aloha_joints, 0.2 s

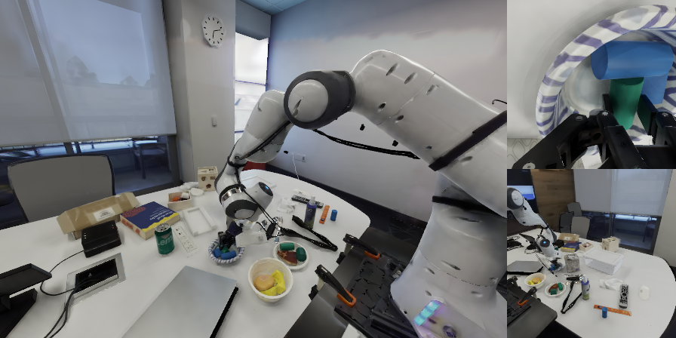R joints 21 57 -3 -101 125 170 -91, 595 154 30, 39 26 -88, 15 93 34, 31. Camera 85 490 611, 68 -65 -34, -68 -73 4
[0.358, 0.997, -0.049, -1.762, 2.176, 2.960, -1.593, 0.35]

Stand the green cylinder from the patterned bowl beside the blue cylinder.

[0.359, 1.003, -0.051, -1.754, 2.178, 2.964, -1.586, 0.00]
